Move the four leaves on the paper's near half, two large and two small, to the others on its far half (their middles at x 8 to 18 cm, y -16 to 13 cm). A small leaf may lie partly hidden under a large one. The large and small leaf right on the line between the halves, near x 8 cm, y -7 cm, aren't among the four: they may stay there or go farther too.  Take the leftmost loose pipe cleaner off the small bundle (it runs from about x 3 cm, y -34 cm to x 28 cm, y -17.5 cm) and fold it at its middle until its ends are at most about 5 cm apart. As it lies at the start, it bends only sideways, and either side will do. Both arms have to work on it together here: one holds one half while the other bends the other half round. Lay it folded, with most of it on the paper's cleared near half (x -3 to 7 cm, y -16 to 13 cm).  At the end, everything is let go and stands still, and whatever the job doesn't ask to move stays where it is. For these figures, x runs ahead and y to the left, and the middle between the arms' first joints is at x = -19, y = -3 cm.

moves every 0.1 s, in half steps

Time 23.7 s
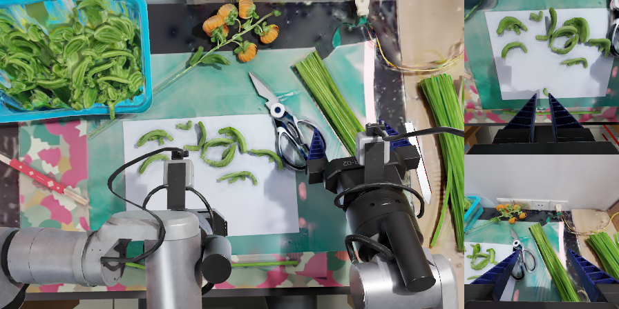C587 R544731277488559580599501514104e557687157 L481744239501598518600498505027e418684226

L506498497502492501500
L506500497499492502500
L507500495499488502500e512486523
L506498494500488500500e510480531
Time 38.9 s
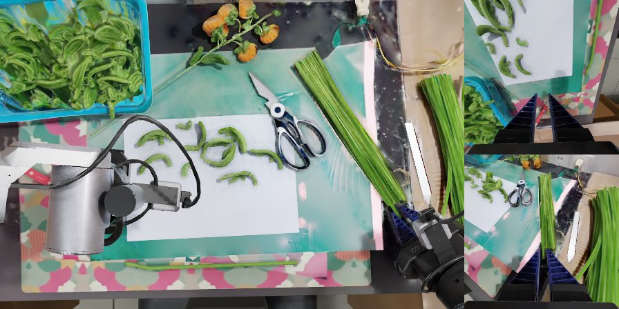C587 R568748242463571560585500553016e608641165 L451738250501600500489500401026e396637246

R501500498
hold
hold
R500506500
R499512502
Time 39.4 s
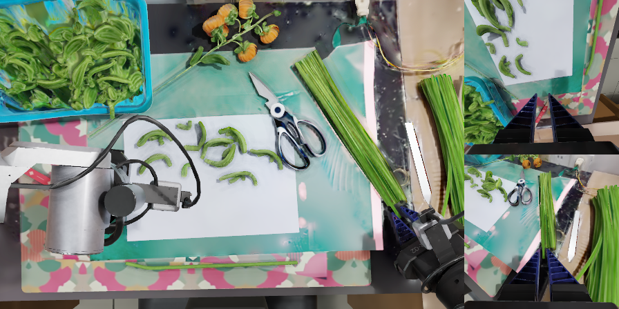C587 R568749242463571560585500553016e608642165 L451738250501600500489500401026e396637246

R498514503
R498508503
R499506502
R500510500
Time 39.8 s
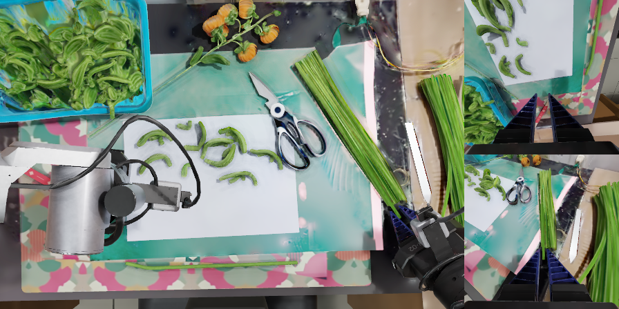C587 R568751242463571560585500553016e608643166 L451738250501600500489500401026e396637246

R500512500
R499510502
R499504502503500499484
R499500502503500499484
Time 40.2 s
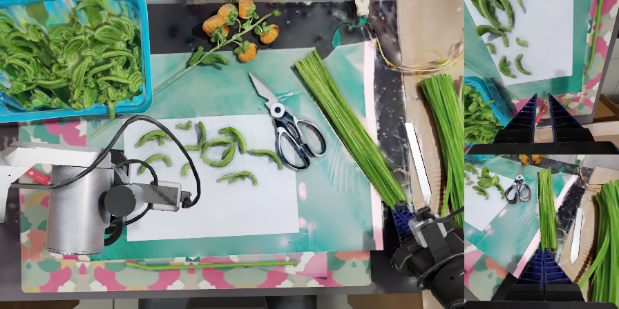C587 R567752242463570561585500553004e608645166 L451738250501600500489500401026e396637246

hold
hold
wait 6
R496472500
R492442498
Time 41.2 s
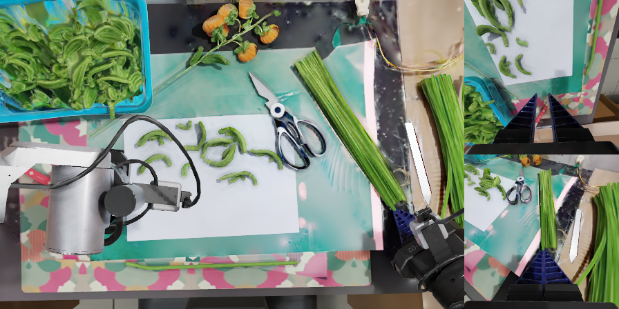C587 R567749242463571560585499553003e608643164 L451738250501600500489500401026e396637246

R462454501502486501498e505472499
R436480500499474502498e514490531
R445492499499478502498
R444494500502480501498
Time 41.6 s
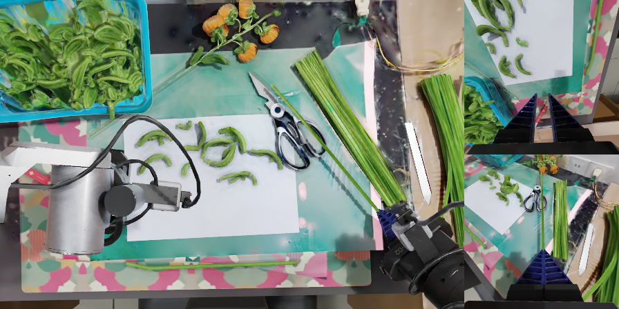C587 R557744242455571554576499565003e609641167 L451738250501600500489500401026e396637246

R432498498500474500498
R439496502501478503498
R440496500501478503498
R430498497500474500498
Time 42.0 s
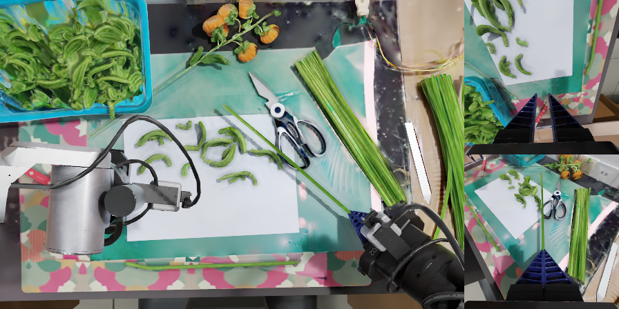C587 R545745241446571545564499577003e610645172 L451738250501600500489500401026e396637246

R440496500500478500498
R440494505501478503498
R429496503501474503498
R438496504502478501498e492536523
